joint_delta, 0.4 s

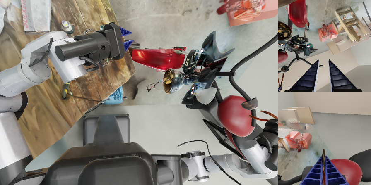R joints 14 -48 -80 -114 -28 74 -71, 143 -806 333, 40 -89 -20, -91 -41 0, 8. L joints -79 42 -41 -96 72 57 -74, 502 -101 253, 44 -68 -58, 89 27 36, 26. Camera 300 -5 810, -3 -23 -97, 0 -97 23

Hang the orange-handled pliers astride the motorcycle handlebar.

R484563549522538415487493 L500500500500500500500501
